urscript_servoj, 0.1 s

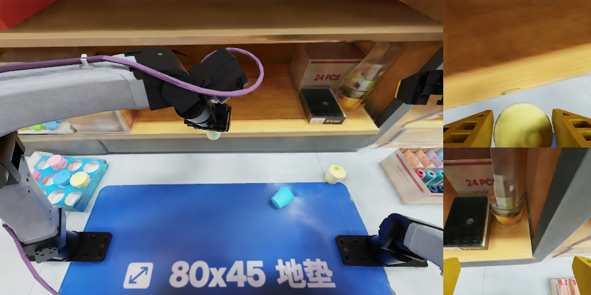R joints -19 52 64 -47 -15 -10, 275 -447 302, 82 -1 -57, -2 -100 0, 93. L joints -63 109 103 -56 -28 -45, 275 27 207, 60 -15 -79, -20 -98 3, 47. Camera -82 -3 555, 60 2 -80, 1 -100 -1
servoj([-0.3270, 0.9147, 1.1138, -0.8248, -0.2582, -0.1778]) # right
rq_move(0) # right
servoj([-1.1021, 1.9019, 1.7906, -0.9850, -0.4869, -0.7937]) # left
rq_move(127) # left

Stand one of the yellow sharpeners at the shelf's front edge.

servoj([-1.1172, 1.9764, 1.8987, -1.0345, -0.5445, -0.8344]) # left
rq_move(255) # left
